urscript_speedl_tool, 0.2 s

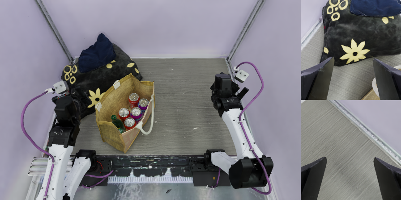R 385 735 487, 63 42 65, 71 2 -70, 89. L -341 696 428, -30 28 91, 91 -20 36, 72. Camera 971, 0 86 51, 100 0 0

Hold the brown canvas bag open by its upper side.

speedl(in_tool([0.000, 0.000, 0.000, 0.00, 0.00, 0.00]), a=5) # right
rq_move(0) # right
speedl(in_tool([0.014, 0.063, -0.014, -0.35, -0.35, 0.30]), a=5) # left
rq_move(51) # left
